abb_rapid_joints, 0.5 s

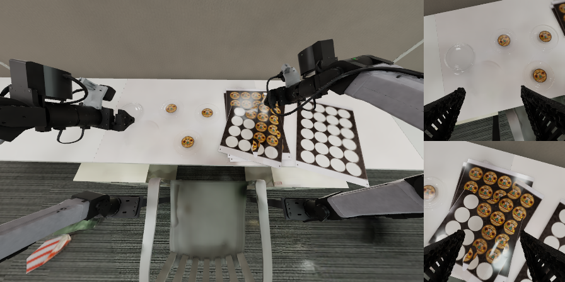R joints 17 101 87 -46 1 1, 423 -270 166, 47 13 -87, 26 -96 0, 93. L joints -10 69 62 -50 1 1, 304 342 196, 54 -12 -83, -21 -98 0, 93. Camera 53 2 562, 40 0 -91, 1 -100 0
T_ROB_R: MoveAbsJ [17.4,101.2,86.7,-46.0,0.7,1.4], vmax, fine, tool0;
T_ROB_R: g_MoveTo 92.5;
T_ROB_L: MoveAbsJ [-10.1,68.6,62.3,-49.8,0.9,1.1], vmax, fine, tool0;
T_ROB_L: g_MoveTo 93.1;

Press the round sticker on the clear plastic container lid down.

T_ROB_R: MoveAbsJ [17.3,96.8,89.5,-45.9,-0.1,-0.4], vmax, fine, tool0;
T_ROB_R: g_MoveTo 94.0;
T_ROB_L: g_MoveTo 93.9;
